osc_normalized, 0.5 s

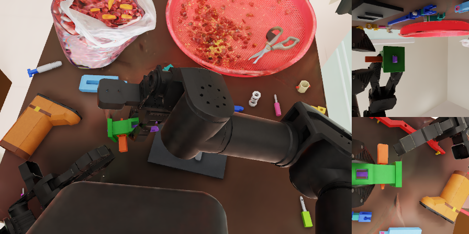R 370 85 156, 2 40 -92, 98 19 10, 34. L 299 145 140, 64 -75 16, -13 10 99, 32. Camera 73 -45 819, 45 4 -89, 9 -100 0

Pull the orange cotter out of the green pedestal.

[-0.001, 0.001, 0.001, 0.000, 0.000, 0.000, 0.60, 0.050, -0.066, 0.011, 0.000, 0.000, 0.000, 0.43]
